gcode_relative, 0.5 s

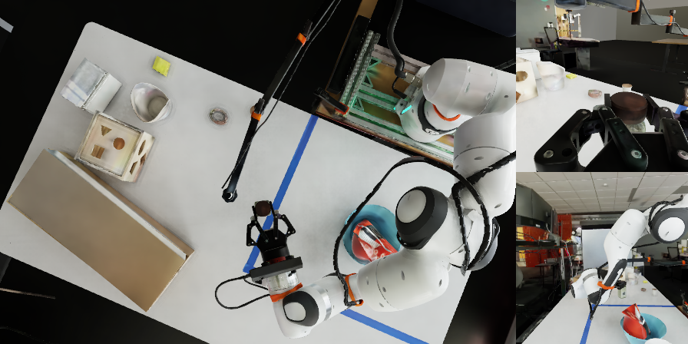R 418 -347 140, -79 -61 -6, -61 79 -2, 44. Camera 393 -369 1318, -5 -2 -100, -38 93 0

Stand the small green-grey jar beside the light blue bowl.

G91 G1 X-28.7 Y99.0 Z-12.6 A0.1 B-0.2 C-15.6 S29.9
